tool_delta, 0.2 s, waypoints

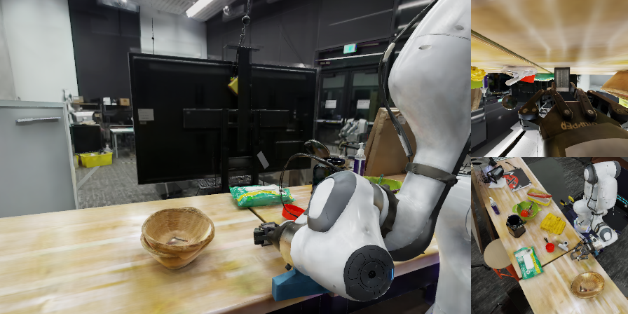R 93 300 576, -21 31 93, -98 -1 -22, 40. Camera 352, 0 19 98, 100 -1 0

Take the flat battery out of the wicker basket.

R501497499500501500518
